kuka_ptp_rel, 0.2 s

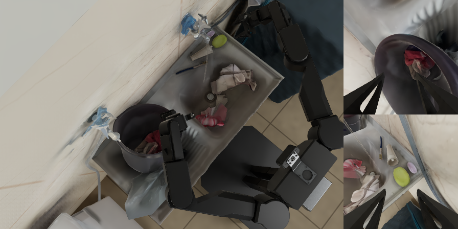R joints -86 34 105 0 -58 85 -6, 608 -426 319, 44 58 -69, 79 -61 0, 68. L joints 100 -30 -95 70 61 -75 -69, 545 188 387, 29 12 -95, -87 45 -21, 69. Camera 414 296 1615, 12 -13 -99, -75 -66 -1

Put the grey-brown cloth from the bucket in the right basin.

R: GRIP(70.0)
L: PTP_REL {A1 -0.12, A2 -0.24, A3 -1.34, A4 -1.86, A5 0.24, A6 -1.09, A7 -0.21}
L: GRIP(70.1)
